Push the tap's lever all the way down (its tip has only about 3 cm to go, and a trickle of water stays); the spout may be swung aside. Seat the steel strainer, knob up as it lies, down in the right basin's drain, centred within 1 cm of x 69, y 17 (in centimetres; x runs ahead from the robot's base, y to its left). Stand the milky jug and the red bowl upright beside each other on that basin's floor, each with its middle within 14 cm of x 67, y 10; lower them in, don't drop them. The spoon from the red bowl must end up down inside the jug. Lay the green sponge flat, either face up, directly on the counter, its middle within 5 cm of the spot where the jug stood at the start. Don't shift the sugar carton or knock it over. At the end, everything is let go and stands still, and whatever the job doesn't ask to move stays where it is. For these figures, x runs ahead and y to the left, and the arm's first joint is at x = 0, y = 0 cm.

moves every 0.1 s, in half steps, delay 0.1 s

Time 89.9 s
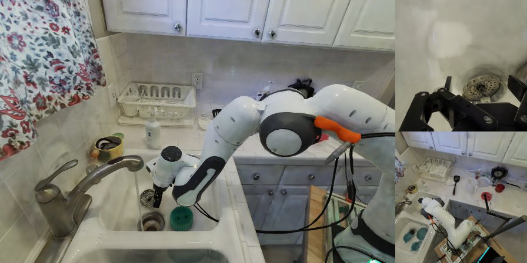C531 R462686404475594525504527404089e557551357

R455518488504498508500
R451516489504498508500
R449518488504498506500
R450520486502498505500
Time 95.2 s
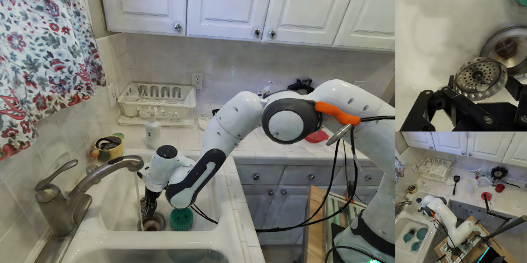C531 R456683384472596505524512404081e560550364

R531514437479470495490
R520526461486480497490
R509538480494488500490
R500548489496494501490
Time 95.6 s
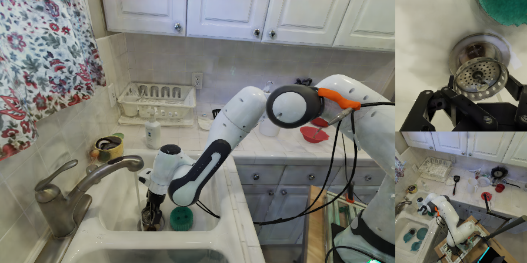C531 R461684374475596491538501408081e564548370

R495554496
R489554502
R482542509
R476530513
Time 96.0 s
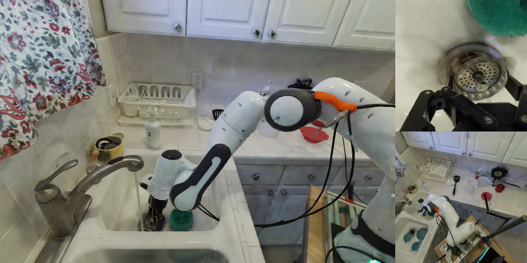C531 R464689371477597489540499408081e564550371

R474520512500498506490
R474514512502498507490
R474512512500500506490
R477512511
